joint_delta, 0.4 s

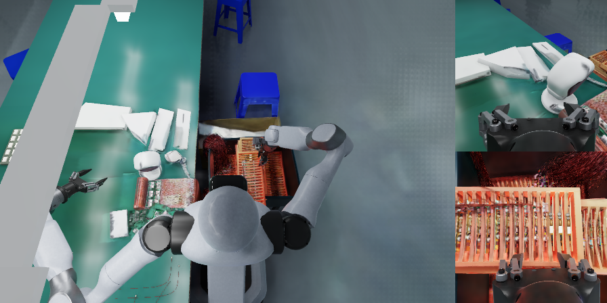R joints -138 -60 64 85 57 -19 -36, 481 -193 -73, 1 14 -99, 100 1 1, 58. L joints 125 -41 -109 -95 -39 24 74, 289 565 209, 70 -40 -59, -47 -88 3, 90. Camera -143 10 1265, 46 -1 -89, -1 -100 1

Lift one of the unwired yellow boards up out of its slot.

R494494507487502506503451
